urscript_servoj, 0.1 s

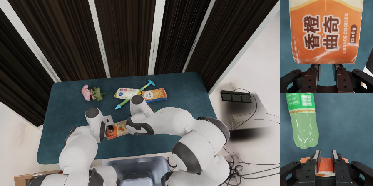R joints 22 1 13 -145 -1 146 62, 377 10 123, 0 -1 -100, -95 -32 0, 20. L joints 8 -26 -12 -173 -10 147 32, 302 247 122, 0 0 -100, -95 -32 0, 20. Camera -83 17 1212, 55 -2 -83, -3 -100 1
servoj([0.3789, 0.0165, 0.2231, -2.5319, -0.0123, 2.5462, 1.0742]) # right
rq_move(196) # right
servoj([0.1455, -0.4557, -0.2039, -3.0153, -0.1660, 2.5596, 0.5651]) # left
rq_move(195) # left

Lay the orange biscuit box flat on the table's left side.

servoj([0.4369, 0.0993, 0.2696, -2.4314, -0.0472, 2.5243, 1.2406]) # right
rq_move(195) # right
servoj([0.2524, -0.4284, -0.1040, -3.0054, -0.0803, 2.5751, 0.7232]) # left
rq_move(194) # left
